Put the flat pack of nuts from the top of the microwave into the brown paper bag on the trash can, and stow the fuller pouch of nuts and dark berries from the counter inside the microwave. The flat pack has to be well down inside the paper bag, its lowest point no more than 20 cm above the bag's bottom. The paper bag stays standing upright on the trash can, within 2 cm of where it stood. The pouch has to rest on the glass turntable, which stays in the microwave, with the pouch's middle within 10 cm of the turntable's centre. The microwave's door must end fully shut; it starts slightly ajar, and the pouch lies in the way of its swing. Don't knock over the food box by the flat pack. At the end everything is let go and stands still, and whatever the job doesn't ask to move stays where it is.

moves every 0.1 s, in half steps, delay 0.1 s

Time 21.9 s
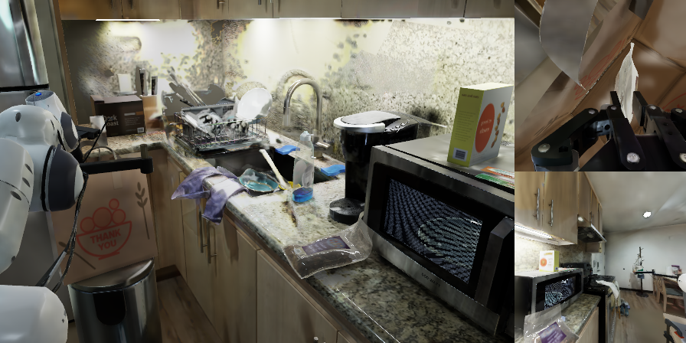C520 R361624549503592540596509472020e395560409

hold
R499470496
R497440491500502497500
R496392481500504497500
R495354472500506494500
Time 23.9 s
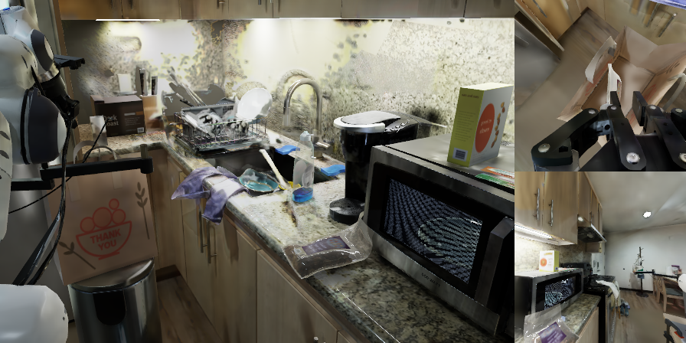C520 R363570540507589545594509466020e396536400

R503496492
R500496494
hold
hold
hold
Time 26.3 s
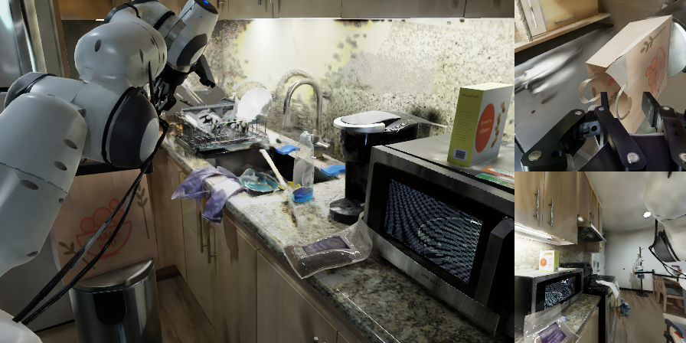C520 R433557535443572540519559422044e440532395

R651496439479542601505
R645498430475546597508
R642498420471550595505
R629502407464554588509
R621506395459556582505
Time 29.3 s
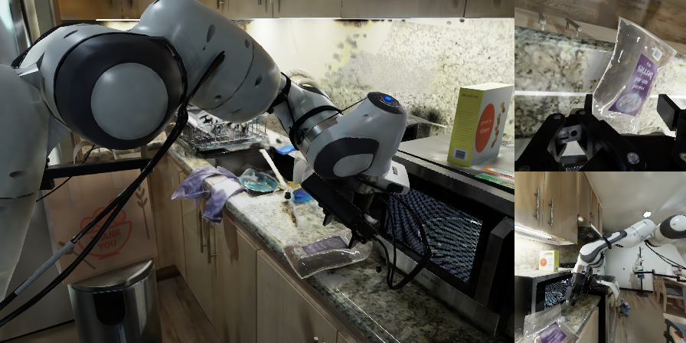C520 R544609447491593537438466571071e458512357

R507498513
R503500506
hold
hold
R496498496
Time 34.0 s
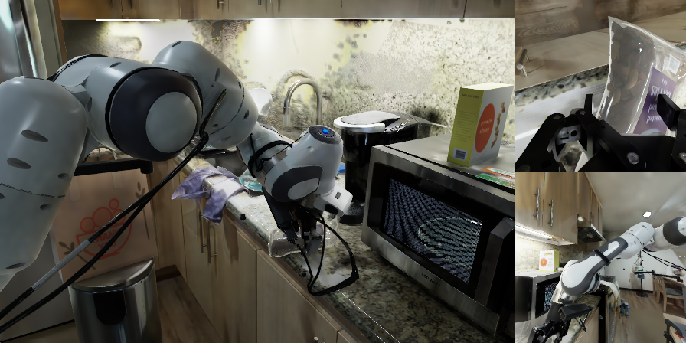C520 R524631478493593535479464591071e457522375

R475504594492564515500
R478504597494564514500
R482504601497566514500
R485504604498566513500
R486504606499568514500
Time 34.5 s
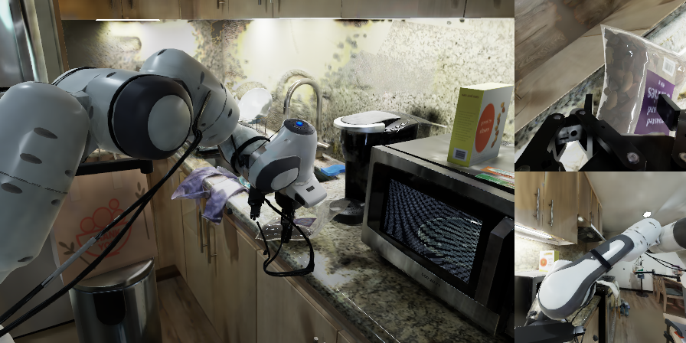C520 R517631495497593536518466592071e452527384

R488504607502568514500
R489504609502570514500
R492504600504564513500
R494504593504558510500
R499504575504544507500
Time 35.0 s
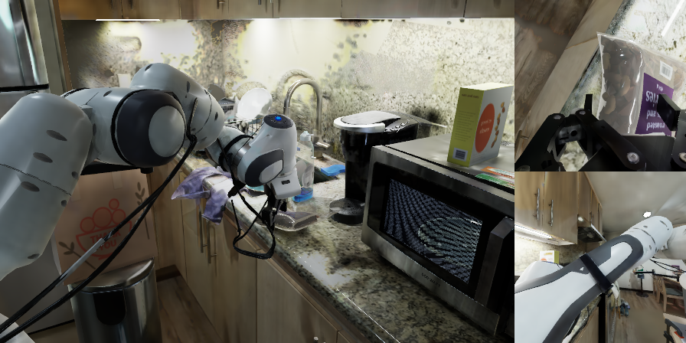C520 R513631511503593538554467577071e448534393

R502504558503534506500
R506504538501524504500
R508502526500516503500
R506502516499510501500
R505500512499508501500
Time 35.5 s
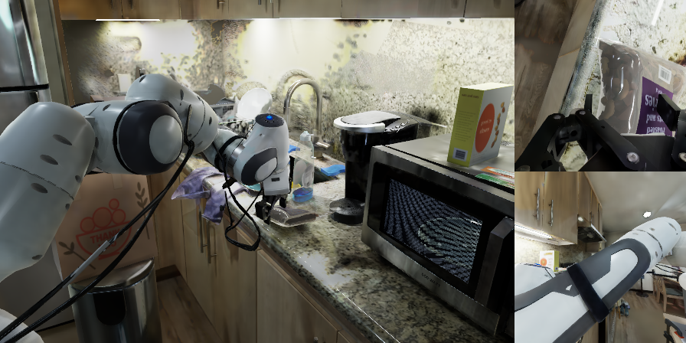C520 R513632517506592539563466570071e446539397

R504500510499508501500
R504500510499508501500
R503500509
R501500504
hold
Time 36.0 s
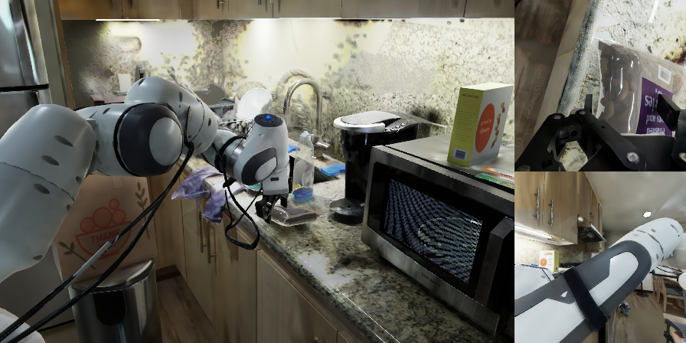C520 R513632518507592539566466567071e446540398

hold
R499480490
R501462483
R502432473
R503404462
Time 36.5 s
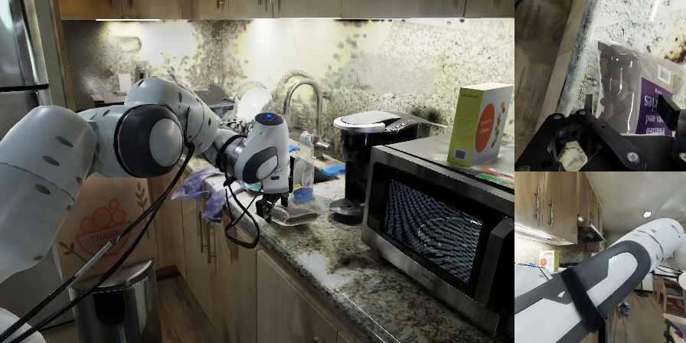C520 R514631518507592538566467568071e446539397

R499390457
R493390454
R488416454
R482440457
R482466463
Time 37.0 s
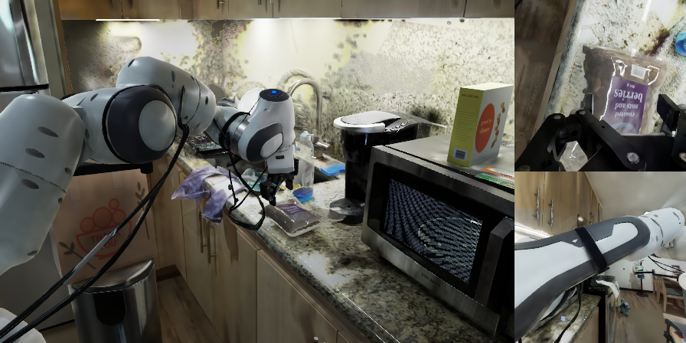C520 R517615515507592539567466567071e445533394

R481482468
R483490472
R484490474
R487490477
R491496478
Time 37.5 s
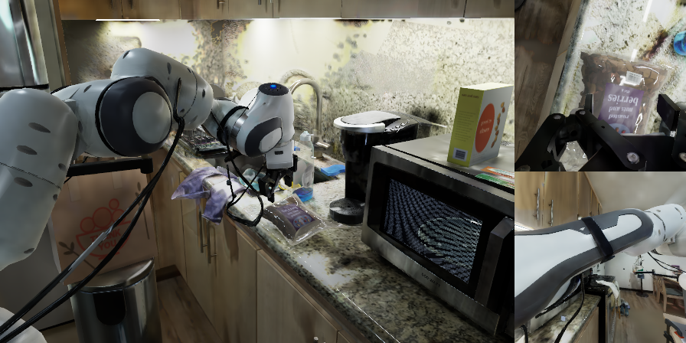C520 R515612513507592539567467567071e444530392

R494504481
R499512487
R502514496
R504510502
R504504507
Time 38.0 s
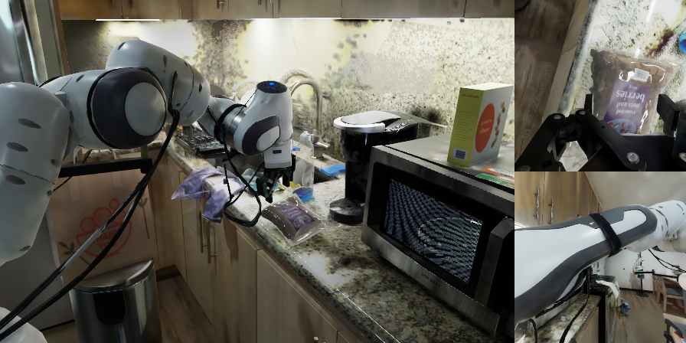C520 R514612510506592538566468568071e443527390

R503500509
R503498509
R503500509
R504500507
R503500506
R504500507
R503500506
R504500504
R504502504
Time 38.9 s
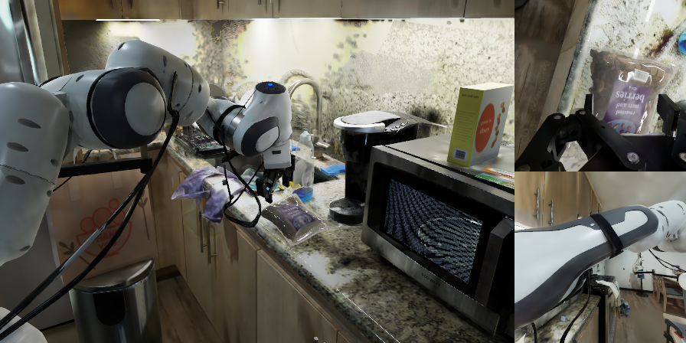C520 R514612511507592538566467568071e443527390

R504502504
R504504502
hold
hold
hold
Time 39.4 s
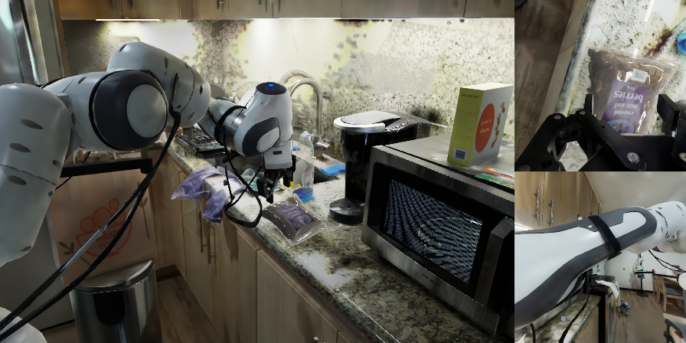C520 R515613511507592538566467568071e443527390

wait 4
R515488472496492496500
R532478443492484491500
R557462400486472485500
R574446363481462482500
R581438335479458481500
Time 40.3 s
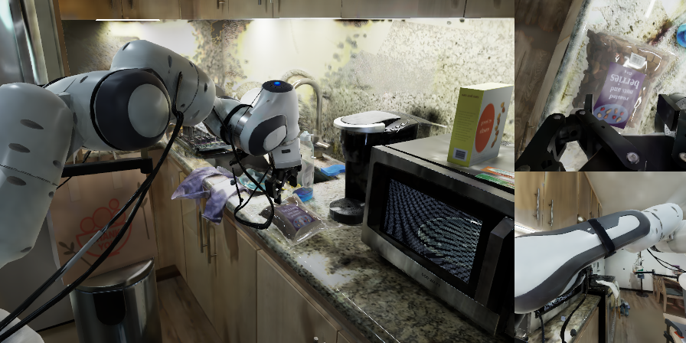C520 R523610504510593535556465575071e445525387

R577434322478454479500
R572436319478454479500
R563440321478452479500
R560442324477452481500
R560444324477452481500
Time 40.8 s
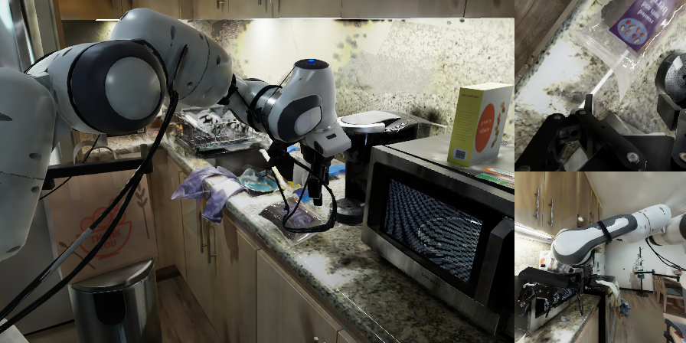C520 R543597475516595527528470591071e448516375

R563444327478452479500
R564444328478452479500
R563446330478452479500
R563446332478452479500
R564446334478452479500
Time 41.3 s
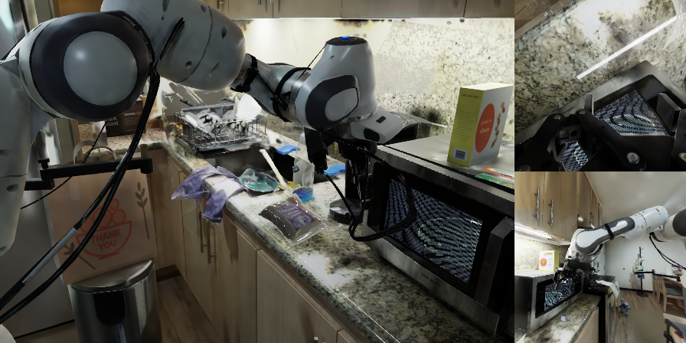C520 R560587446524595519497481598071e448509364

R563446335478452479500
R565446338478452479495
R567448340479454481495
R575456354482460484500
R584462367485466487500
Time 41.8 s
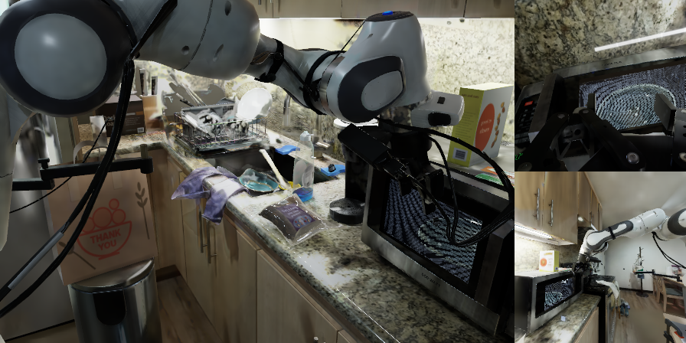C520 R577576416533593515469496595066e450507356

R597476393490478493500
R609486415497486497500
R602522454500492500494
R591552484500494500494
R569572510501494501490
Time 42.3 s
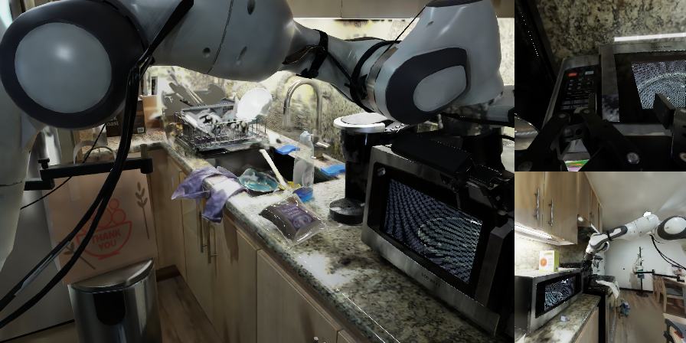C520 R595576397535593513462501593059e458511354

R552576523501494501495e557550520
R537556525503494500495
R530538521503496497500
R522516512504496496500
R517502509504496496500
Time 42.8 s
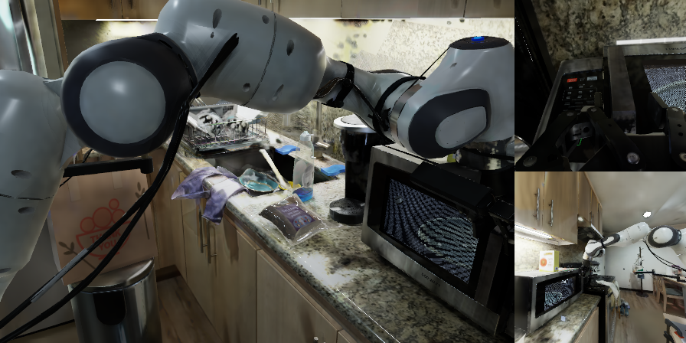C520 R600587400533594513461501592053e465516356

R512496508504496496500
R510494507
R507496507
R507498507
R505498506
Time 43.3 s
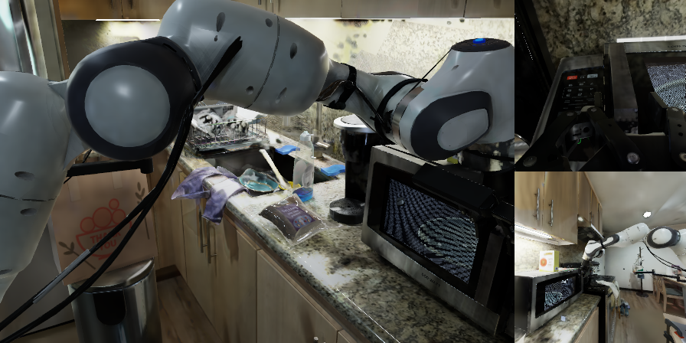C520 R601586400534593514460501592053e465517356

R504500504
hold
hold
hold
hold
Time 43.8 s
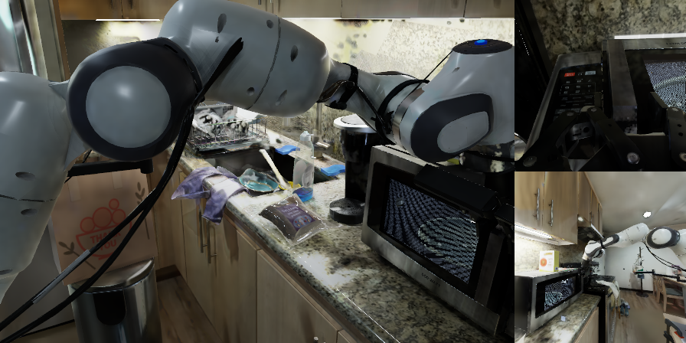C520 R602586401534593515459500591053e466517356

hold
R499500499499502501460
R499500499499502501460
R499500499499502501460
R499500499499502501460
R499500499499502501469
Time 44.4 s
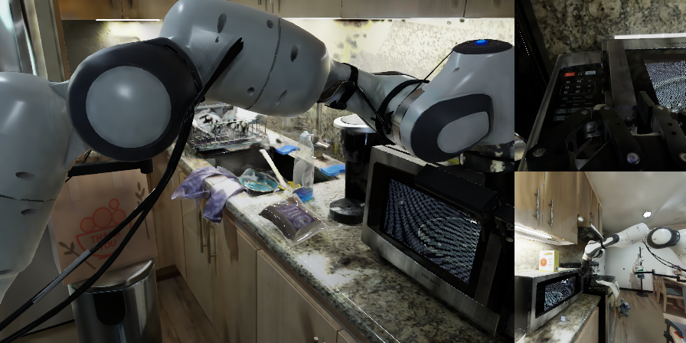C520 R602586400535593515460500592025e466517356

R497500506499500501476
R497500506499500501476
R497500506499500501476
R497500506
R497500506
R497500506
R496500504
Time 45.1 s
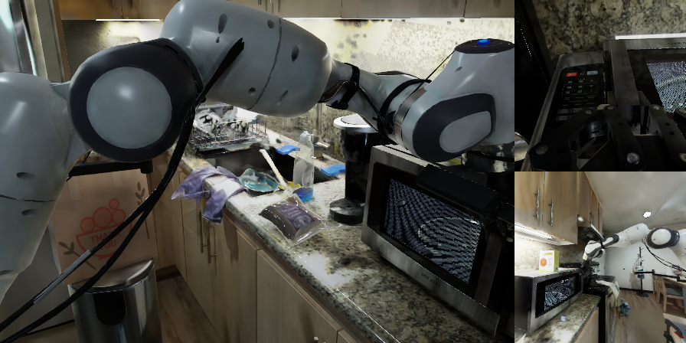C520 R602586400534593515460500592025e466518356

R496500504
R496500504
R496500504
R496500504
R497500506
R497500506
R497500506
R497500506
R497500506
R497500506
R497500506
R497500506
R497500506
R468504492501510499490
R440506479501520499490
R388506470501536499490
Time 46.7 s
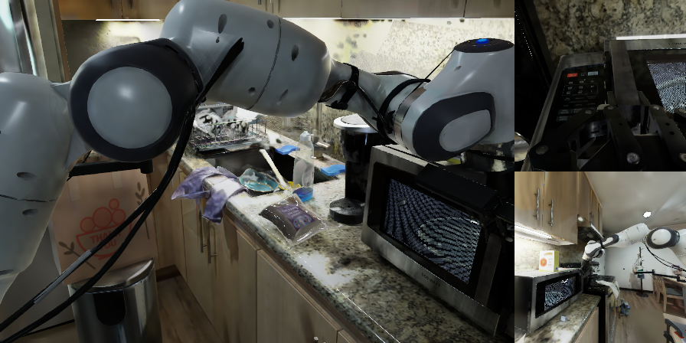C520 R601586400535593513462502593025e463515356

R343506463503548500490
R309506468504556499490
R289506475507558499490
R280506492510556499490
R279506506511554498490
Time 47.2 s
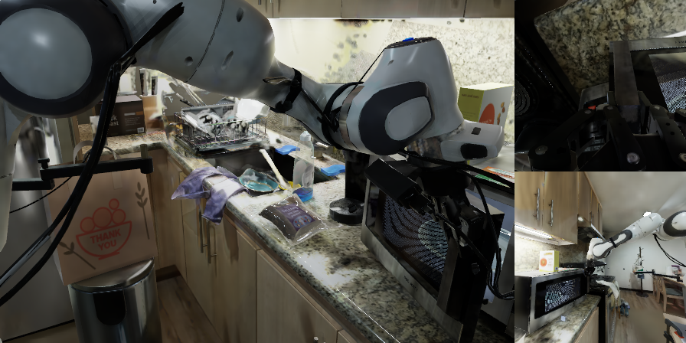C520 R576586394536593496496506600026e446504351

R284506523512552495490
R288506536513552496490
R293506553511552498490
R301506565510552496490
R313506581509552497490
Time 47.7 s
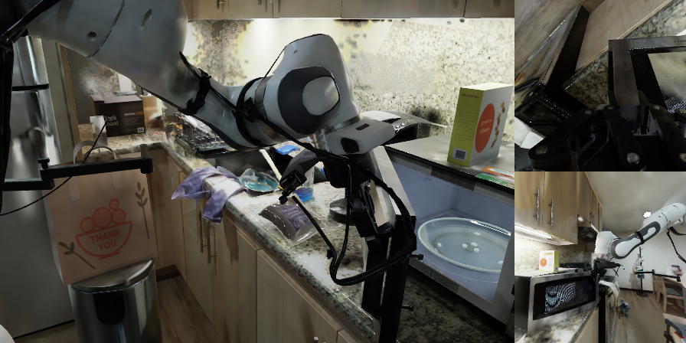C520 R542586399534593484532504595025e429496339

R324508590507552496490
R339508600507550496490
R353508606506550495490
R382508599506546497490
R403508590506542500490
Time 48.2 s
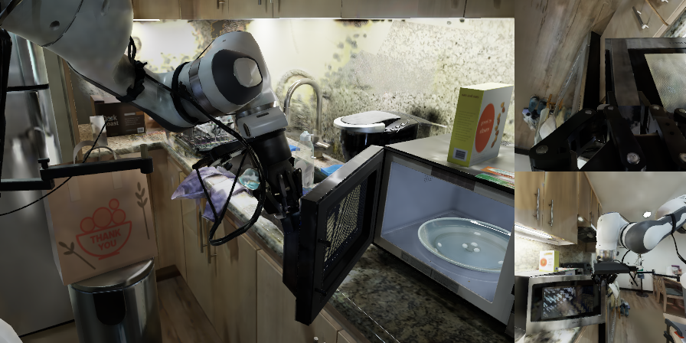C520 R511586418531592475562501579025e423496339

R434510564504534504490
R454510545503526506490
R474510525503516506490
R487510509503510506490
R494510500503506506490
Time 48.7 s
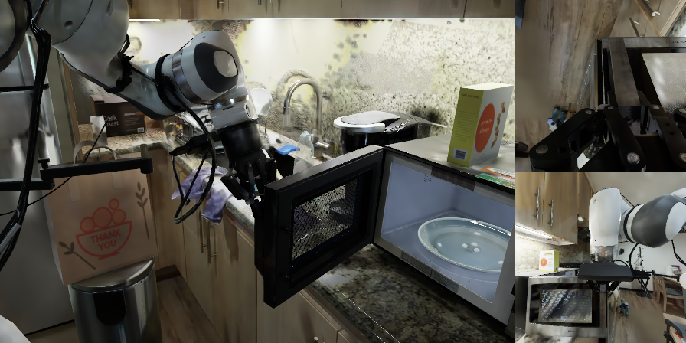C520 R502586428528592471572499569025e424496345

R499510496503504506490
R499510496503504506490
R499510496503504506490
R500510494503504506490
R500510494
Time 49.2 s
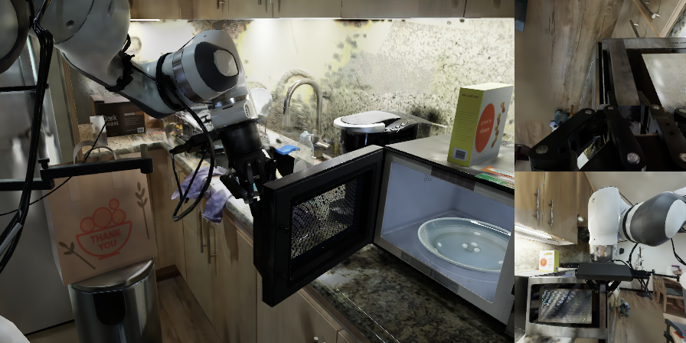C520 R502586429526592472574499568025e424496345

R500510494
R500508494
R500508494
R500508494
R499508496
R499508496499498501528
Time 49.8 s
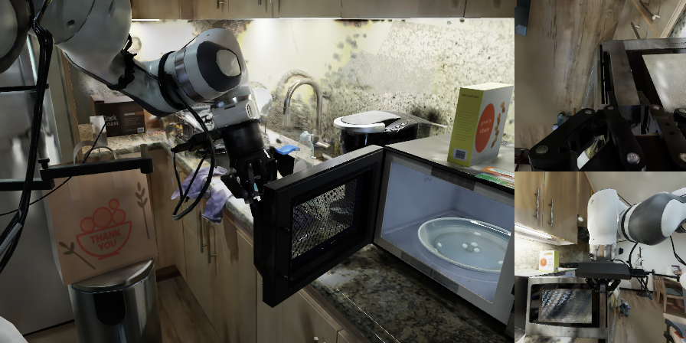C520 R502586428525593473575499567025e425496346

R499508496499498501528
R499508496499498501528
R497504497497496500519
R497496500499496499510
R496492501
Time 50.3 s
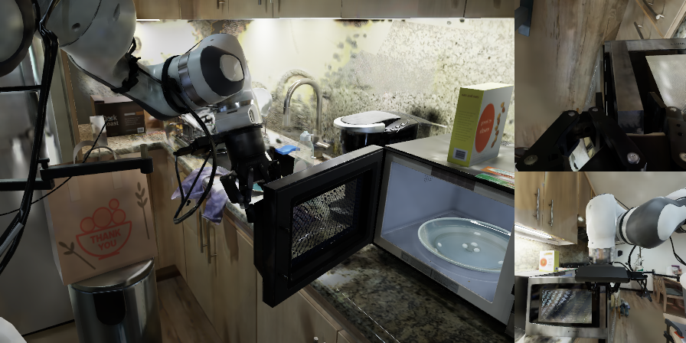C520 R503588428524593471575501566053e425497346

R497490500
R499490499
R500490497
R500492497
R502494496
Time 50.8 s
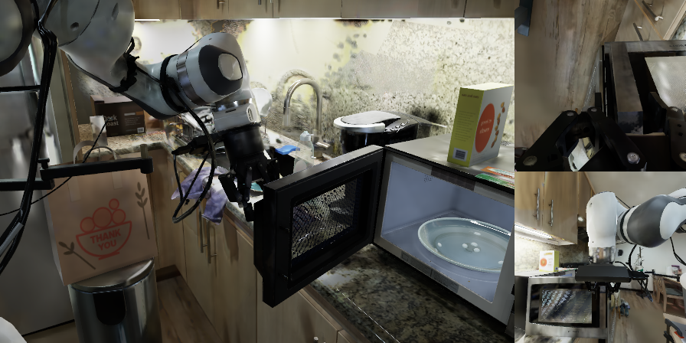C520 R502587428524593472574501567053e425497346

R502498496
R502500496
R484486515
R468472533
R465462568500496497500
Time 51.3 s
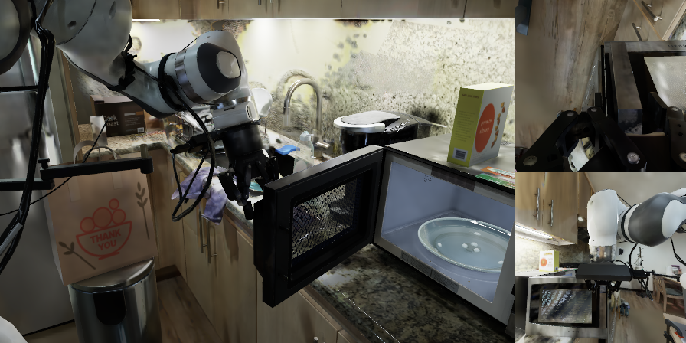C520 R500586429525593472573501568053e425497347

R472458597502492496500
R518488620497480494500
R563522633493468493500
R595554638489454491500
R611574643488444490500
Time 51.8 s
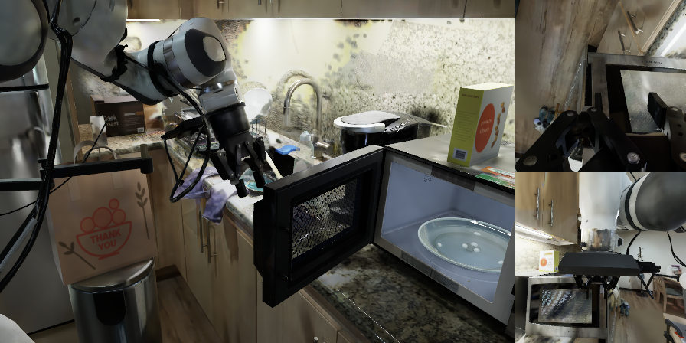C520 R501582446534591476560499580053e427499353

R604582635486434488500
R594582625486424488500
R579580612485416487500
R569578600485408487500
R560578591484404485500
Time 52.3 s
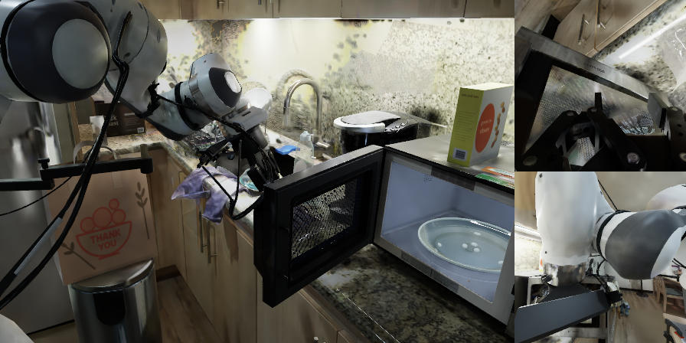C520 R515596466551585489515504599053e435506367

R554580584484402485500
R544576571485412487500
R537570561486422488500
R529554546490442493500
R524542535495458494500
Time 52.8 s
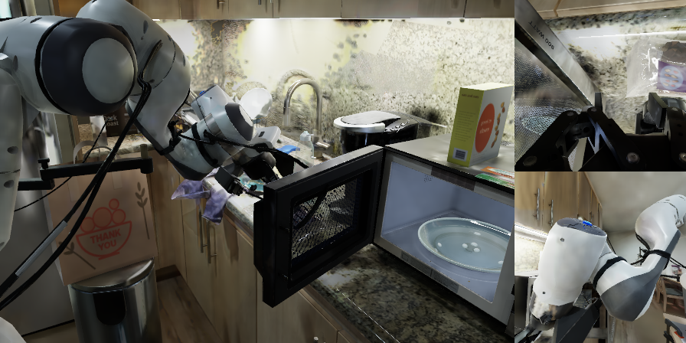C520 R522608478559580511463515592053e440510372

R519528523497474497500
R514518515499486499500
R510514510500494500500
R508512509
R508512509
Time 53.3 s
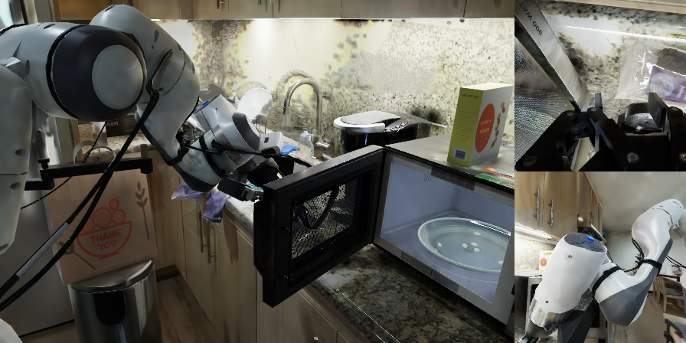C520 R523610480558580515454518587053e442511373

R508512509
R510510507
R511508506
R510504505
R507500504
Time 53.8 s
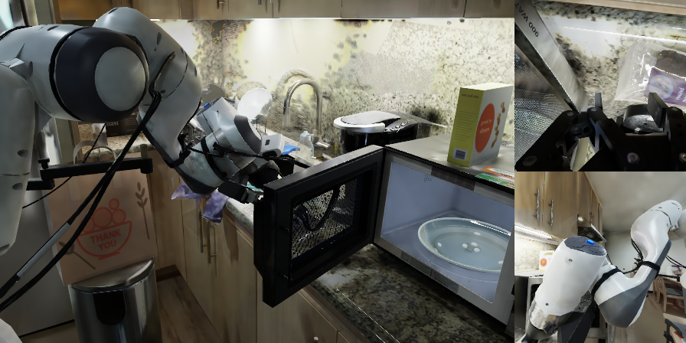C520 R523611481558580516453517587053e442512374

R504498504
R501498504
hold
hold
hold
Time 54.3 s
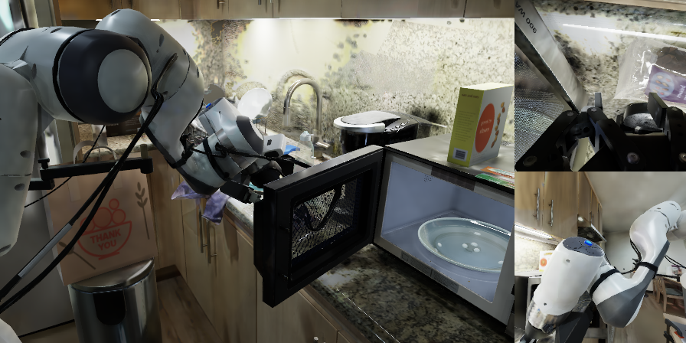C520 R524611481558580516453517587053e443513375

hold
R507524499
R516548496500500497500
R527572502501502499494
R536586510504504499494
R536576518504504499494
R532560525504504499500
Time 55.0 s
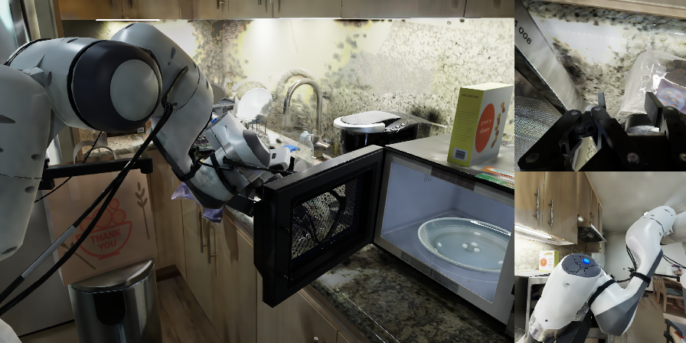C520 R528622481558580516452518586047e446517378

R523538525504504499500
R516522523504504499500
R509508516504504499500
R505502512504504499500
R501498507504504499500
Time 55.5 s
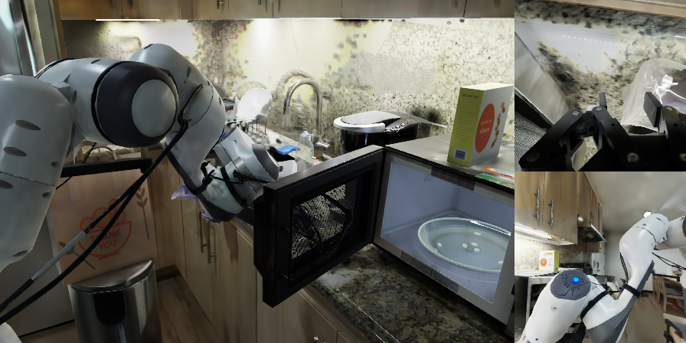C520 R531628484559580516452518586045e449522382

R501498504504504499500
R500498503504504499500
R499500501504504499460
R499500501503504500460
R497500500503504500460
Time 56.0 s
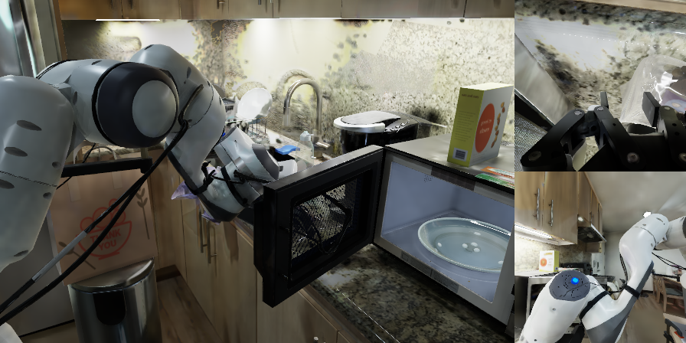C520 R532628484559579516453517587032e449522382

R499500499501502501468
R500500500500500500477
R502504493497500500480
R500508489497500500482
R500508489497502500482
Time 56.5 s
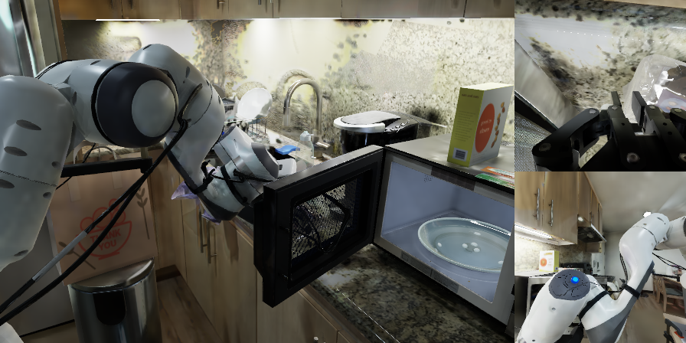C520 R531627486559579518453516587018e449522383

R500508489497500500482
R500508489
R499508490
R499508490
R499508490
R497508491
R497508491
R496506493
R496506493
R497506494
R497506494
R497506494
R496504496
R496504496
R496504496
R497504497
R496502498
R496502498
R496502498
R496502498
R496502498
R496502498
R496502498
R489480497
R482458495
R472420490
